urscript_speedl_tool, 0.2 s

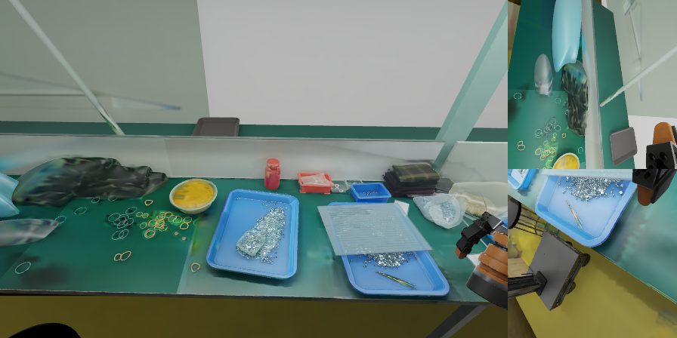R 694 670 439, -46 88 4, -86 -46 23, 131, tips -95 -54 163, -166 -192 133, -143 -215 129, -38 -90 41, -19 -109 34. L -651 -9 699, -5 81 58, -60 -49 63, 49, tips -96 74 149, -102 123 152, -77 141 150, -38 91 41, -19 109 34. Base. Camera 1549, 0 59 81, 100 0 0

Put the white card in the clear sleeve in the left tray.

speedl(in_tool([-0.024, 0.019, -0.021, -0.26, -0.33, 0.96]), a=5) # right
rq_move(13) # right
set_thumb([0.000, 0.019, 0.010]) # right
set_index([-0.050, -0.042, -0.046]) # right
set_middle([-0.050, -0.045, -0.048]) # right
set_ring([0.000, 0.000, 0.000]) # right
set_little([0.000, 0.000, 0.000]) # right
speedl(in_tool([0.000, 0.000, 0.000, 0.00, 0.00, 0.00]), a=5) # left
rq_move(175) # left
set_thumb([0.000, 0.000, 0.000]) # left
set_index([0.000, 0.000, 0.000]) # left
set_middle([0.000, 0.000, 0.000]) # left
set_ring([0.000, 0.000, 0.000]) # left
set_little([0.000, 0.000, 0.000]) # left
set_base([0.000, 0.000, 0.00])
